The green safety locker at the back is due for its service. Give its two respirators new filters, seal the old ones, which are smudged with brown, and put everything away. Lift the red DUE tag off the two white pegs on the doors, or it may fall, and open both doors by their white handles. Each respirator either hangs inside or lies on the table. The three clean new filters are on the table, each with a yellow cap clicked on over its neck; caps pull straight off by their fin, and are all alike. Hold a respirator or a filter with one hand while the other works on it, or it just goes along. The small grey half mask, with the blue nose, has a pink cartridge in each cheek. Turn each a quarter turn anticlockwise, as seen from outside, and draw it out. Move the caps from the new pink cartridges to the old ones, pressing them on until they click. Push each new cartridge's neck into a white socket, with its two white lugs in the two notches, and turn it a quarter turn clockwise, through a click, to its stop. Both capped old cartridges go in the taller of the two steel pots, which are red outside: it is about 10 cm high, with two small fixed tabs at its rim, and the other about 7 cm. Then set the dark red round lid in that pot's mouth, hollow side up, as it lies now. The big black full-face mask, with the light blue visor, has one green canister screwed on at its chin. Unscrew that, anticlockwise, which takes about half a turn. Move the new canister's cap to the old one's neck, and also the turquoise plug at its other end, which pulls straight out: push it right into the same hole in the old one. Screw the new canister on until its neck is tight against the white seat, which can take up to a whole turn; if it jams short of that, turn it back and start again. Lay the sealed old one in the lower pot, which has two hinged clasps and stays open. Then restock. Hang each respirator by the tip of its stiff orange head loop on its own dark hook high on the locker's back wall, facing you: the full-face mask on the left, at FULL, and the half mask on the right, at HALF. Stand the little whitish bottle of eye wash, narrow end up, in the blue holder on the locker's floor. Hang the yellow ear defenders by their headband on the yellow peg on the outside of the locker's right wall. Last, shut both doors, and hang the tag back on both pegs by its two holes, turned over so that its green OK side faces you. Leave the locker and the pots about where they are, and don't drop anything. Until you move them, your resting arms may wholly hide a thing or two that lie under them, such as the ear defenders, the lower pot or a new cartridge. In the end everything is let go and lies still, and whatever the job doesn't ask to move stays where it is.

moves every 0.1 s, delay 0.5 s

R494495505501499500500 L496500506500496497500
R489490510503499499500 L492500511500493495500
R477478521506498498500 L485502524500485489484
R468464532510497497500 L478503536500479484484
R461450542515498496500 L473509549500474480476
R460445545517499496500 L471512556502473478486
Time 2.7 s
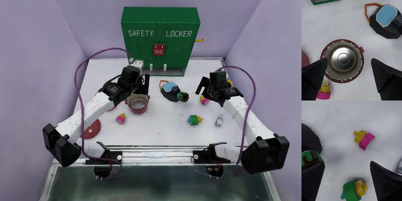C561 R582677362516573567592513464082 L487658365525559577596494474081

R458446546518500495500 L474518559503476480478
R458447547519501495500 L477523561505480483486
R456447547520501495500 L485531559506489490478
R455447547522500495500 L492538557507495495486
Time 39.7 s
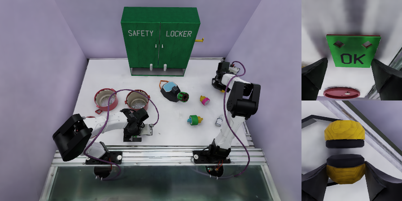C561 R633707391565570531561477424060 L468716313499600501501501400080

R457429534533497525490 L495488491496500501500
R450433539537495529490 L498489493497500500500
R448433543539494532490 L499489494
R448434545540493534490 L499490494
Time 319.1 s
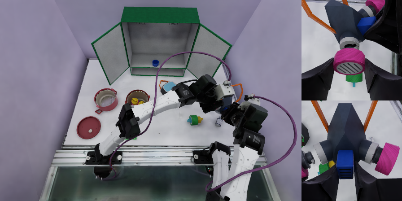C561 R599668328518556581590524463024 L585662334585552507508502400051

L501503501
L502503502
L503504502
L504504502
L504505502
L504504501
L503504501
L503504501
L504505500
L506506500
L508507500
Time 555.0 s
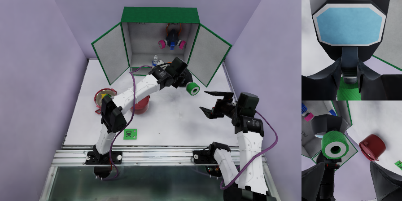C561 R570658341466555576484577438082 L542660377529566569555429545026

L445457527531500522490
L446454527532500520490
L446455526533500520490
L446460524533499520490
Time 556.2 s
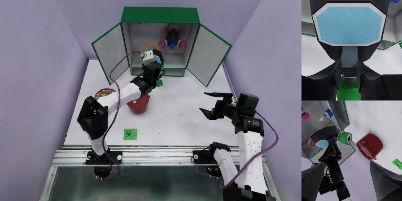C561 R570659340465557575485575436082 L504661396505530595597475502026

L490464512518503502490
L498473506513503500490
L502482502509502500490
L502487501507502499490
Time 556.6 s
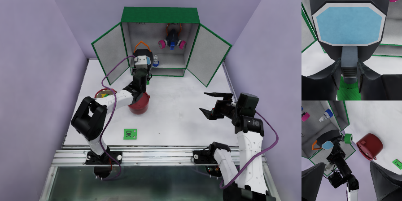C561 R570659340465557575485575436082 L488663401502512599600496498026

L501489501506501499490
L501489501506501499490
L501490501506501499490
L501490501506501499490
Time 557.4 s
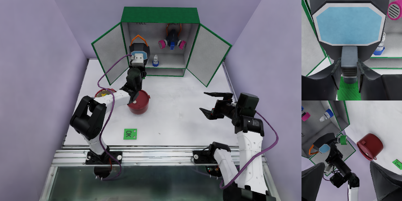C561 R570659340465556575485576436082 L484656405504499600600501496026

L499506499
L499505499
L499504500
L499503500
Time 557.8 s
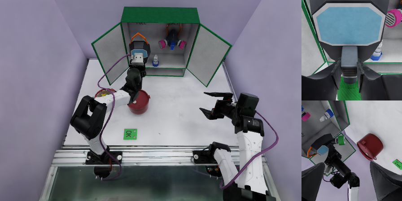C561 R570659340465556575485576436082 L484652405505493600600499495026

L499502500
L499502500
L499502500
L499502500
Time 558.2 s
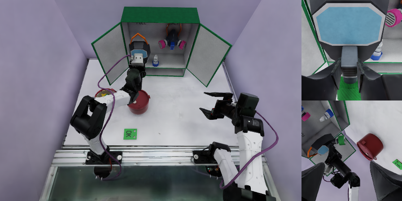C561 R570659340465556575485576436082 L484653405505493600600500495026

L499502500
L500502500
L499502500
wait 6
L500499503
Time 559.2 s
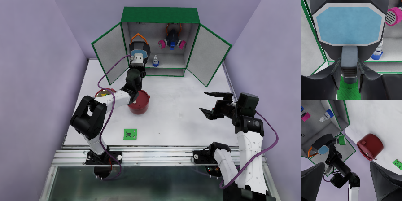C561 R570659340465556575485576436082 L484653405505494600600500495026

L500499505
L501500511
L502500517
L503496523
L505490527502501498490
L506484529503502498490
L508482530504503497490
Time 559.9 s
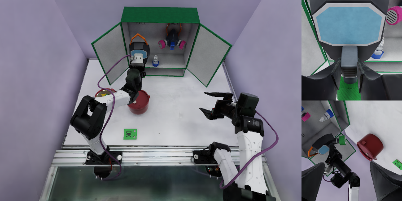C561 R570659340465556575485576436082 L484654405504495600600501496026

L509482530504504497490
L509484530503504498490
L509484529502504498490
L508482528502503498490
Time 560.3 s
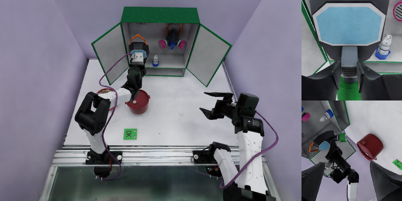C561 R570659340465556575485576436082 L482658411502498600600502498026

L508480526503503498490
L508479523503503498490
L508480518503503498490
L507482515503503498490
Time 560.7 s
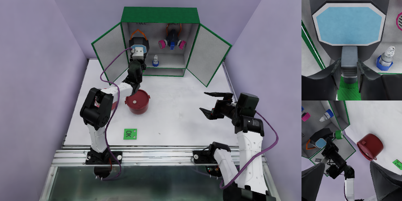C561 R570659340465556575485576436082 L483657420502497600600502498026

L507482513503503498490
L507482512503503497490
L507481512503503497490
L506481509503503497490
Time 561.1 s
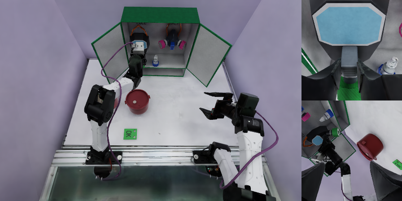C561 R570659340465556575485575436082 L483655428502497600600502498026

L506481509503503497490
L506481510504503497490
L506481508504503497490
L506482506504503497490
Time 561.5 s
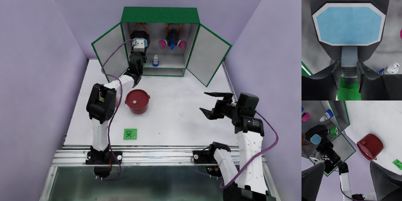C561 R570659340465556575485576436082 L483655431502497600600502498026

L506482503504502497490
L506481503504502497490
L506481503504502497490
L506480503504502497490
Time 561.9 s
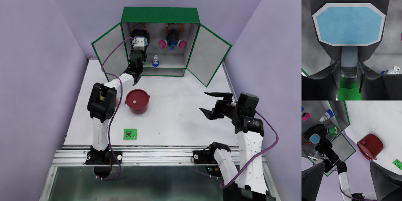C561 R570659340465556575485576436082 L484654433502498600600502498026

L506482502504502497490
L504487500503502498490
L503494499
L502498499
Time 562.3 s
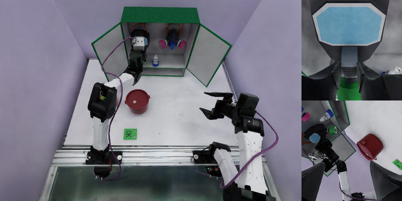C561 R570659340465556575485575436082 L484655434503498600600502498026

L501498499
L501498499
L500498499
L500498499
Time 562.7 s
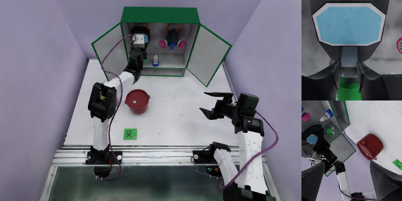C561 R570659340465556575485575436082 L485650435504495600600500496026

hold
hold
hold
L499498499
L499498499
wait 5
L499498501
L500497502
L500496504
L501495507
L501494511
L501494515
L501501518
L500512520497500502490
L499513522497500502490
L499513522496500502490
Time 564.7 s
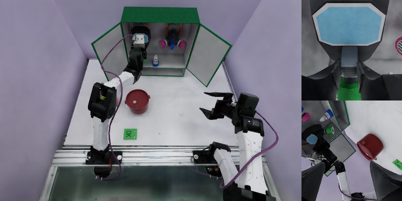C561 R570659340465556575485575436082 L485649435504494600600500496026

L500513520496500502490
L500513519496501502490
L500514515496501502490
L501516512496501502490
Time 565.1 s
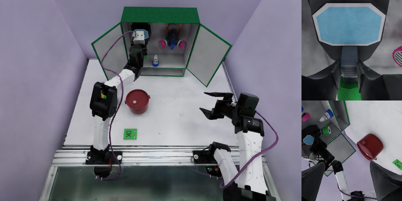C561 R570659340465556575485575436082 L486645438504491599600498496026

L500520509496500502490
L501525508496500502490
L500524507496500502490
L500525506496500502490
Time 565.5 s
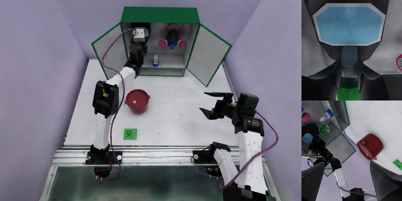C561 R570659340465556575485575436082 L485645443504490599600498496026

L500524506497500501490
L500525505497500501490
L500526505497500501490
L500529505497500501490
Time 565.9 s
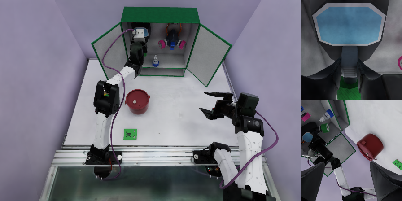C561 R570659340465556575485575436082 L485647445504491600600499496026

L500532505496500502490
L499531505496500502490
L499529505496500502490
L499527504496500502490
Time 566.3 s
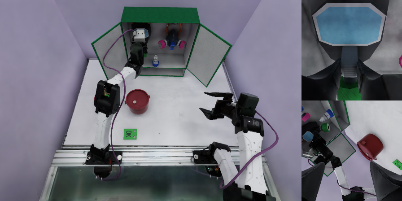C561 R570659340465556575485575436082 L486648445504491600600499496026

L499524504497500501490
L499523504497500501490
L499523504497500501490
L499523504497500501490
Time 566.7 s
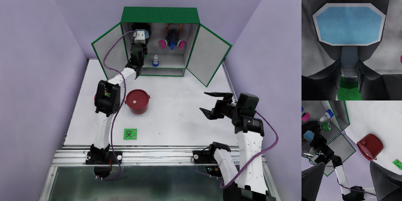C561 R570659340465556575485575436082 L486650445504491600600499496026

L499523504496500502490
L499522504496500502490
L499518503497500502490
L498511501
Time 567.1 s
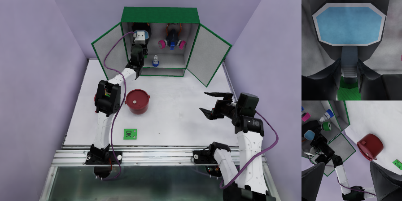C561 R570659340465556575485575436082 L486651445504491600600499496026

L497509500497499501490
L497509500497499501490
L498509500497499501490
L498509500497499501490
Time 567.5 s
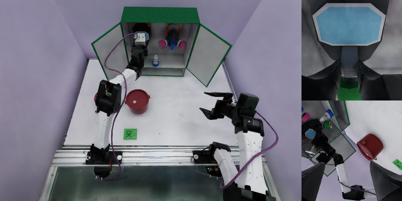C561 R570659340465556575485575436082 L486654446505492600600499495026

L498509500497499501490
L498509500497499501490
L498509500497499501490
L498508500497500501490
L499508500497500501490
L499508500497500501490
L499508500497500501490
L499508500497500501490
L499508500497500501490
L499508500
L499507500
L499507500
L499508500
L499507500497500501530
L499507500497500501530
L499507500497500501528
L503499499
L508493499503501499500
L509491498503501499500
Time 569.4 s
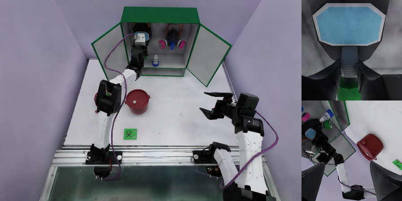C561 R570659340465556575485575436082 L486654446505491599600499495026

L506491499503501499500
R503500501503498497500 L507492496503501499500
R505501503506497494500 L509492492503501499500
R510503507512493487491 L508490484503501499500
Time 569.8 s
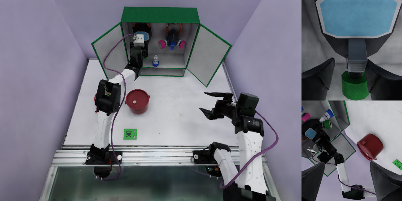C561 R570659340465557575485575436082 L483659447504497600600501496054

R514503510518489481491 L506487477504501499500
R517502515523485475486 L502477469505501498500
R518500518526481471492 L499462465509500497500
R517500521528479469487 L498455460510500496500
R518499522530478468492 L499457456510500496500
R517498524531478467487 L498465452508500497500
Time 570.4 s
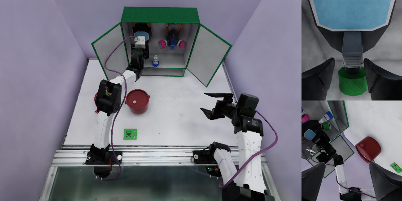C561 R571661340467557576488577437080 L485661445504498600600501496054

R518496526532477466492 L497471450507499498500
R518495529533477466488 L490473448506500498500
R518495530533478465493 L483473447506500498500
R518494532534478465495 L470471445506501498500
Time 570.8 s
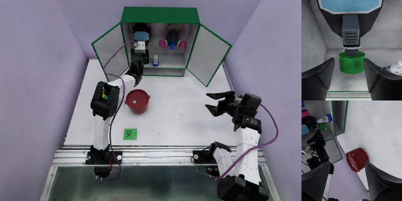C561 R578664345470550581512586451064 L485663436505500600600502495054

R518492533535478465500 L462469445506501498500
R520491535535479464500 L456471445505504499494
R520491536535479464500 L454475447504507500494
R519490537535479464500 L451484450502510501494
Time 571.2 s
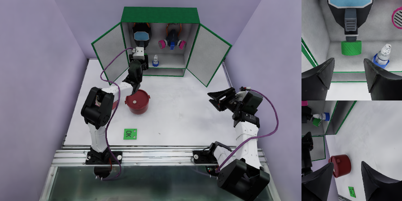C561 R585668353467539586546586478048 L484659418506498600600501494054

R520487540536479464500 L453494451499514502500
R522482544538479463500 L455506455496519504500
R523478547539479462500 L457514457493523505500
R520477546538480464500 L458523464491527505500
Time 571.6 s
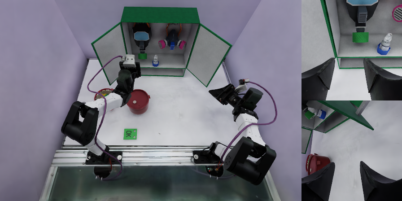C561 R591672363461529588568573507045 L472652399507495600600500493051

R518479543536481466500 L461531468489531505500
R513480534530484472500 L465540480487536504500
R509481526524487477500 L470546488487539504500
R504481515517490484500 L480549506489539503500
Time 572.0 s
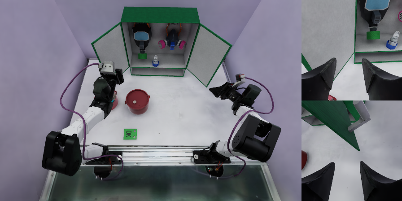C561 R596677373452520585581548534045 L451645384512491599599500488048

R501481509513493489500 L486539520494538503500
R500484505509495493500 L497525534501532505500
R499487504507496495500 L503519542505526506500
R500488504506496496500 L507513536506518505500
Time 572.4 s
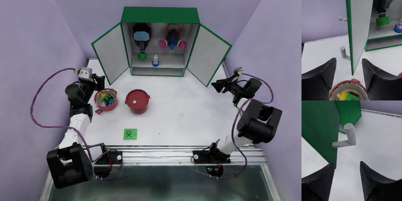C561 R601677385444513582583516554045 L430652377527499596596502473048

R499488504505496497500 L507509529506512504500
R500489503504497497500 L507502516505509504500
R500493502503498498500 L505496509505506504500
R500497501 L503494504505505503500
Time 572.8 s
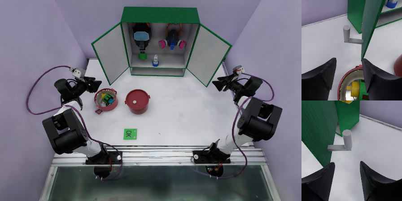C561 R602675387442511580581504558045 L422668385553510584585494448048

L503497502503504502500
L503497502503504502500
L503499502502504501500
L503499502502503501500
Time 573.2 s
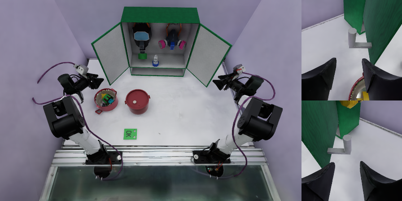C561 R602673388440509579580499561045 L423673393560510579580496440048

L502501501
hold
hold
hold
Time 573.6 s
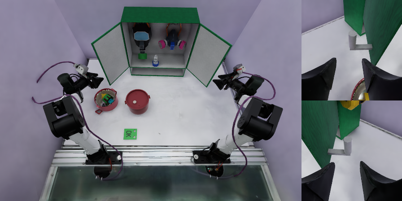C561 R602672388439509579579498562045 L423671394561509579579499439048

hold
hold
R498501503 L502501502
R496502506 L505500505
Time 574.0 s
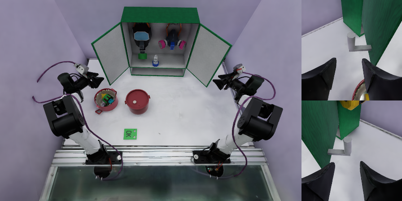C561 R602672388439509579579498562045 L424671394563508577577501437048

R492503512 L511501511499498500500
R488503518 L514500516499497500500
R485502522 L513500520500496500500
R486500521 L509500520500495499500
R490499518 L504501518499495499500
R495499513500503501500 L500500514499495499500
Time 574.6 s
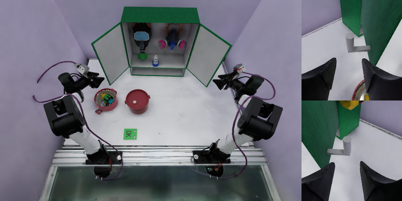C561 R602672388439509579579498562045 L424671394564508577577501436048

R496499511500503501500 L500498512499495499500
R496500510500503501500 L500498510499496499500
R495499511 L501500510499496498500
R494498511 L501500510499496498500
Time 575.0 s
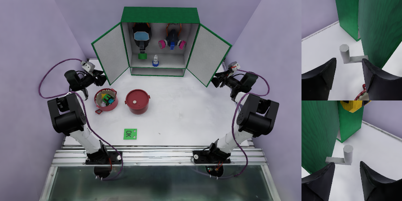C561 R597674394437509577577497563045 L431672399565508576576502435048

R496498509 L500500508498496498500
R497498507 L499498507499496499500
R497499506 L499497507499497499500
R497498506 L498499506499497498500
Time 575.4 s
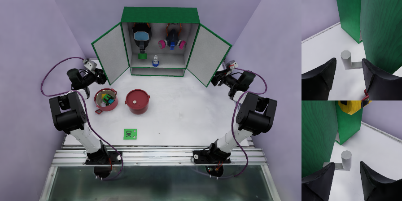C561 R596674397438509578578498563045 L432672402564508576576503436048

R497498505 L498500505498497498500
R499498504 L498501503498497498500
R499498503 L497499503498497499500
R499498503 L497499502499497499500
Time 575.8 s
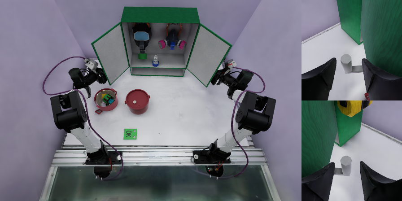C561 R594674398438509578578497562045 L433672404564508577577503436048

R499498503 L497499502499497499500
R499499502 L498500501498497498500
hold
hold
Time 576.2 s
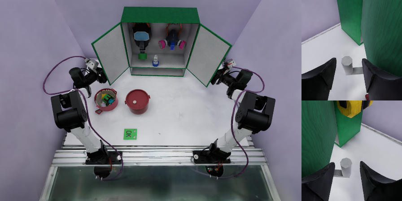C561 R594674399438509578578497562045 L434672404564508577577503436048

hold
hold
R500501500500500500495 L501499499500500500495
R500501500500500500495 L501499499500501501495
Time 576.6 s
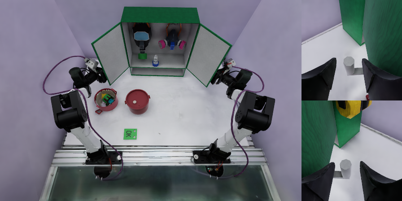C561 R594674400439509579579498561045 L433672405562508578578502438048

R500501499500500500495 L501499499500501501495
R499501499499500500495 L500500499500501500495
R499501499499500500495 L500499499501501501495
R500501499499500500495 L500498499501501501495
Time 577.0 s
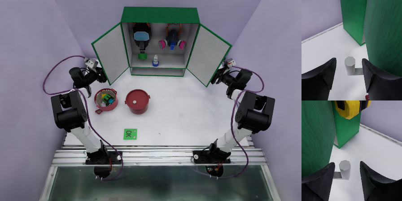C561 R594673400439508579579498561045 L433672405561508579579500439047

R500501499499500500495 L500498499501501501495
R500501499499500500495 L500498499501501501495
R500501499499500500495 L500498499501500501495
R500501499500500500495 L500498500501500500495
